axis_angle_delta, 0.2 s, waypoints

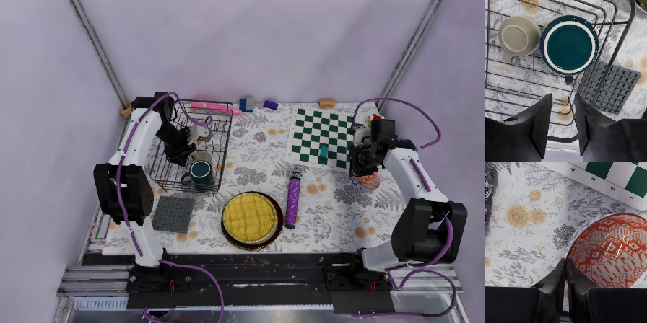R 311 -322 127, 44 12 -89, 16 -99 -6, 4. L 343 244 169, 4 -43 -90, -98 -17 4, 27. Camera -185 50 917, 57 0 -82, -1 -100 0

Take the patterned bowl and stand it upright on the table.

right position: -1.2 -3.3 -2.1; rotation: -0.99 0.09 0.07 9.9; gripper: 0.0
left position: -1.0 0.9 -2.3; rotation: 0.51 0.85 -0.12 4.4
